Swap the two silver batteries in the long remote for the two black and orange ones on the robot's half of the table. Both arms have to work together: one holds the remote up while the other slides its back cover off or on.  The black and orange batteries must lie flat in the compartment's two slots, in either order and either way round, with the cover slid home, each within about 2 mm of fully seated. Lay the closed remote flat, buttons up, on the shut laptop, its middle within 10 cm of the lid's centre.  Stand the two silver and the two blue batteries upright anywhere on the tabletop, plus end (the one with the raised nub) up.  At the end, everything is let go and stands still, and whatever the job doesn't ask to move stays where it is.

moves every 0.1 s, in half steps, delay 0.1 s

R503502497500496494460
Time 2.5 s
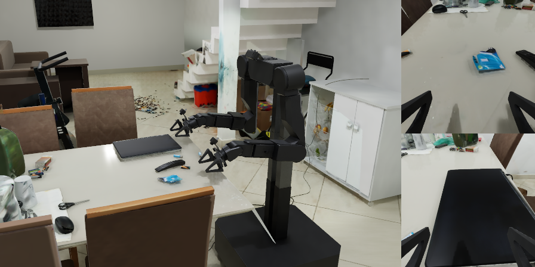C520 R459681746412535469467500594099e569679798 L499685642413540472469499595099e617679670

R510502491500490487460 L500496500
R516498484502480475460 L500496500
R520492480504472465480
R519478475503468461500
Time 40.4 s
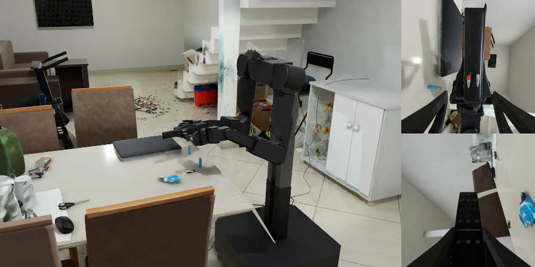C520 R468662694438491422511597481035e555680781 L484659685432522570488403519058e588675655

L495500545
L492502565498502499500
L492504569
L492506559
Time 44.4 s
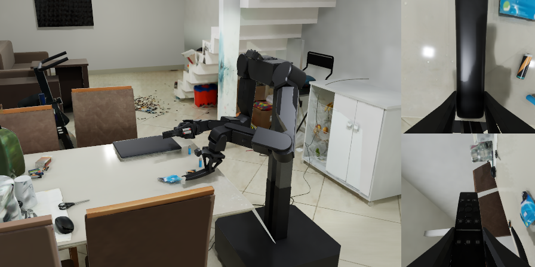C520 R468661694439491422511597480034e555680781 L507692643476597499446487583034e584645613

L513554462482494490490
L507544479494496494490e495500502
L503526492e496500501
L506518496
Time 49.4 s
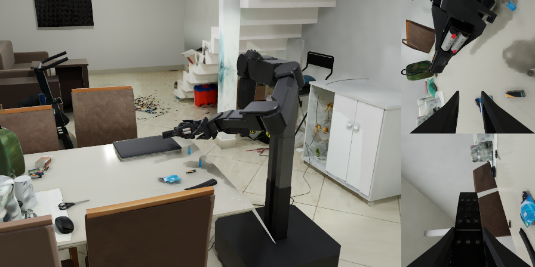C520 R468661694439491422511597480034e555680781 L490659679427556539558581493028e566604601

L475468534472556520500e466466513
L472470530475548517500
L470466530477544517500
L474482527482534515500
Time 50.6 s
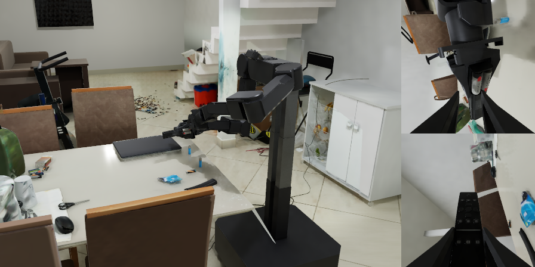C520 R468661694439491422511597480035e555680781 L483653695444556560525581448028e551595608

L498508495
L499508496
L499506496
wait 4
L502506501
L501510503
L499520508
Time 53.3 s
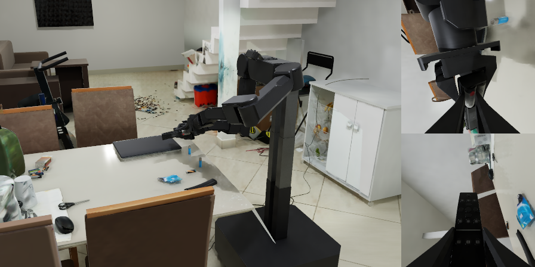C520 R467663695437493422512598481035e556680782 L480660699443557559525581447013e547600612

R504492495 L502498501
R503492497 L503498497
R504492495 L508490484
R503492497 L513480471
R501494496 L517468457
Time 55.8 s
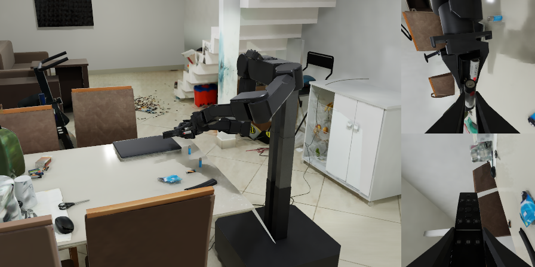C520 R468661694438491422511597480035e556680781 L485653689443554562529584454013e557596605

L530572470547464470490
L528572468549462469490
L518566462548460472490
L518566462548460472490
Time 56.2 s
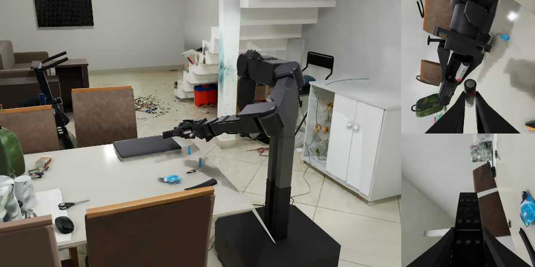C520 R468661694438491422511597480035e556680781 L490661686437542566551586494013e566607602

L523572464549460469490
L528576463553460466490
L528574463551460469490e557570506
L528572463547460470490e556566509
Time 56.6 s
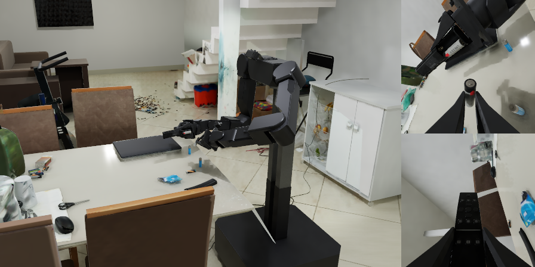C520 R468661694438491422511597480035e556680781 L494670681427531562563566541013e576619601

L529572466552460467490
L529570466551460469490
L527572465549462471490
L530574470544466471490
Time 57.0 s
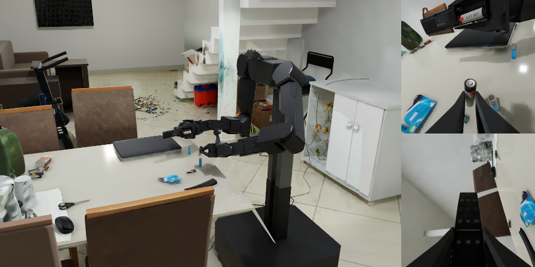C520 R468661694438491422511597480035e556680781 L498680675417524551556529578013e585629603

L523574476533472478490
L519570483525478483490
L512568491513488488490
L507560498504496495490
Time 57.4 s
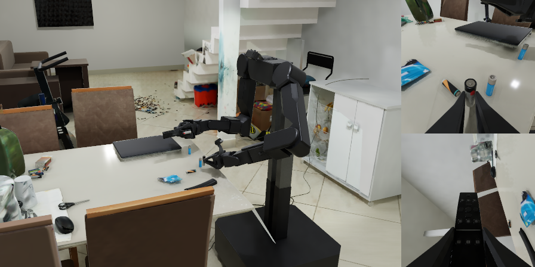C520 R468661694438491422511597480035e556680781 L502690670412524541543502590013e590635605

L503544497e505526515
L507538498498498493490e509522512
L510528501
L506520502
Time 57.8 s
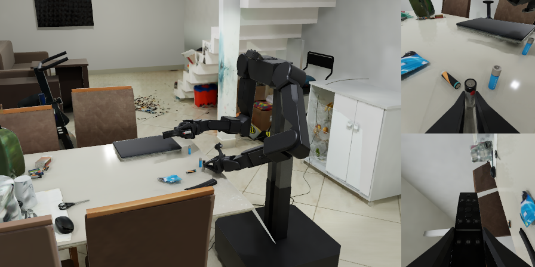C520 R468661694438491422511597480035e556680781 L502695669412525541542501591013e591638607

L506518502
L507520505
L506520502
L506516502
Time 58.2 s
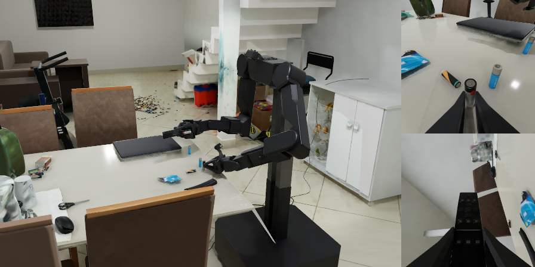C520 R468661694438491422511597480035e556680781 L502696669412525540542501591013e591639607

L504508501
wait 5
L500500500
hold
L500502500
hold
hold
hold
L501504498500500500519
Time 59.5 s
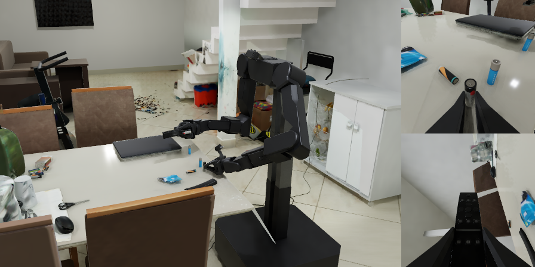C520 R468661694438491422511597480035e556680781 L503697670412526540542500591013e591640608

L501504498500500500519
L501504498500500500516
hold
hold
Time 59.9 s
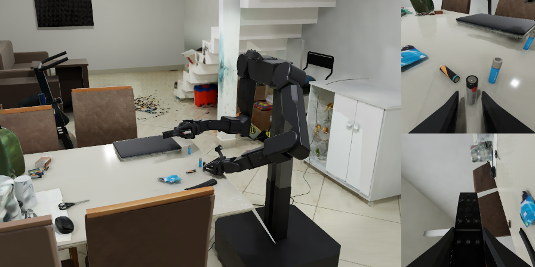C520 R468661694438491422511597480035e556680781 L503698669412526540542500591030e591640608

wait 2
L505496498
L512492496
L525482490
L537472486503500499500
L531454490508502488500
L516442497514502479500
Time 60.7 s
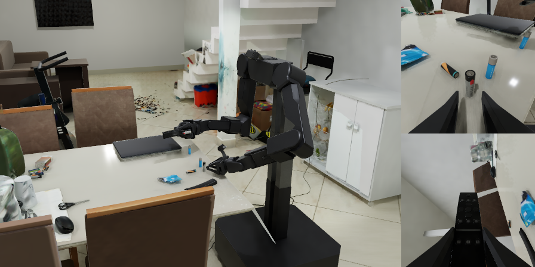C520 R468661694438491422511597480035e556680781 L507696668413529540542498591030e594637606

L486414516523508472500
L462394525532508463500
L437378527532508463500
L441390530534510459500
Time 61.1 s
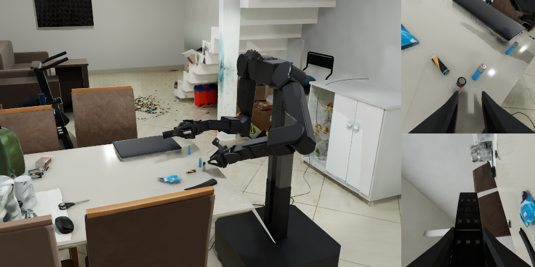C520 R468661694438491422511597480035e556680781 L507687671426546550538467586030e594630602

L448418533534512459500e454490503
L446434534533510461500e447506513
L441448528533506454500
L436450518530506451500
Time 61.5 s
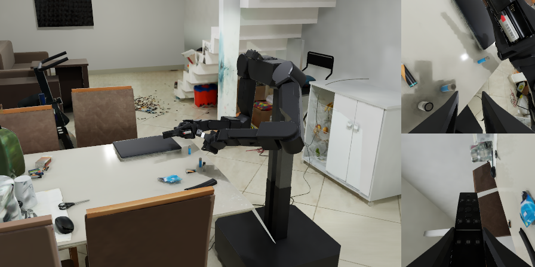C520 R468661694438491422511597480035e556680781 L500674679450553569525433570030e584627602

L431440516532504452500
L432438518532504452500
L438442518529504455500e433518538
L441442517527504461500e440528544
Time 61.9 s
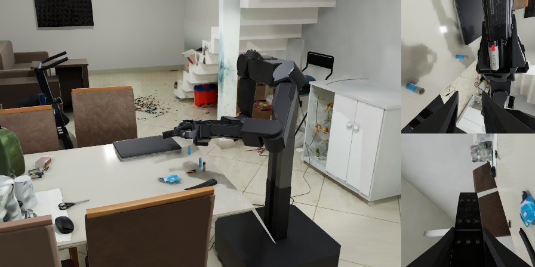C520 R468661694438491422511597480035e556680781 L491665685476549584497414550030e570628607

L450454522523500476500
L463482521512500483500
L476496513505500491500e479526529
L477494511e487534529
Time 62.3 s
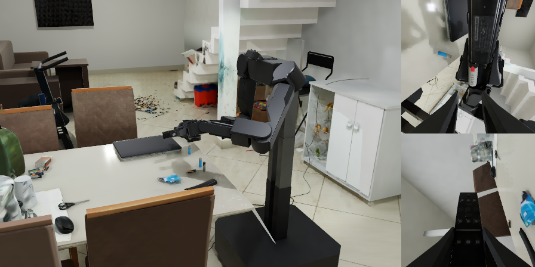C520 R468661694438491422511597480035e556680781 L484660690486542590481410539030e562633614

L485488514506498502500
L499508510
L500506500e504520512
Le503516510
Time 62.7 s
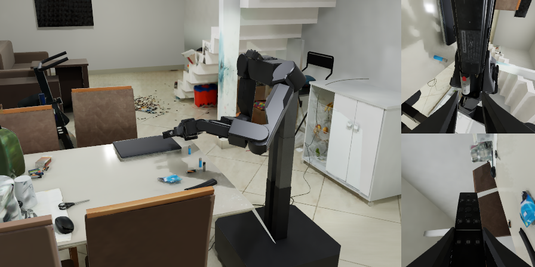C520 R468661694438491422511597480035e556680781 L481659692486542590482410539030e560637618

L501494504
L500496500
hold
hold
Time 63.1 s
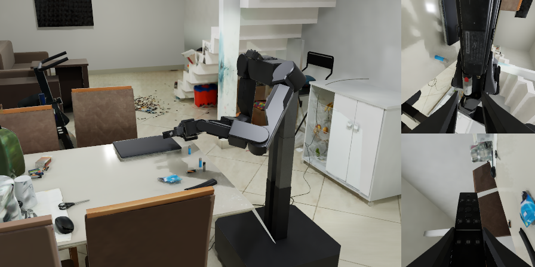C520 R468661694438491422511597480035e556680781 L481659692485541590481409538030e560639619

hold
L499504502
L498508506
L495514513
L491518520e496534530
L491520525e496538535
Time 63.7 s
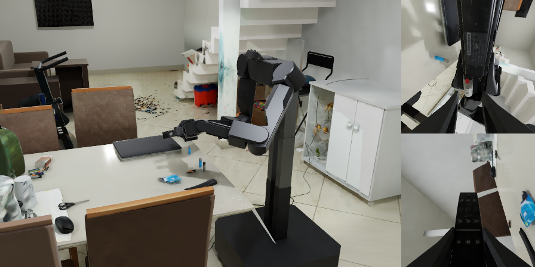C520 R468661694438491422511597480035e556680781 L481660693486542590482410540030e560640620

L492512529507498498500
L495510515
L495508507
L497506503
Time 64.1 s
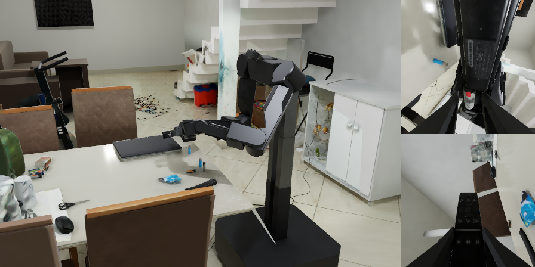C520 R468661694438491422511597480035e556680781 L479662697486541590482409538030e558644625

L497504503
L497504501
L499504502
L499502502500500500470
L499504502500500500471
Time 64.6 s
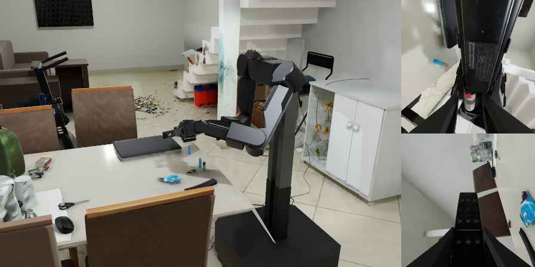C520 R468661694438491422511597480035e556680781 L479662697486541590482409538023e558644625

L500504500500498500484
L501502503500500500488
L503502503500500500488
L501500503500500500488
